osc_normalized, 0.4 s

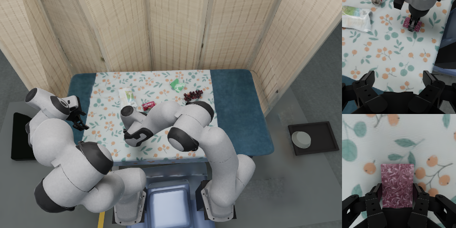R 363 230 19, 0 0 -100, -1 -100 0, 52. L 352 470 264, 11 -32 -94, -94 -34 1, 85. Camera -174 29 1264, 49 -2 -87, -3 -100 1

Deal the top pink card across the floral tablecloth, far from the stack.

[0.002, -0.002, 0.000, -0.004, 0.004, 0.002, -0.58, 0.000, 0.000, 0.000, 0.000, 0.000, 0.000, -1.00]
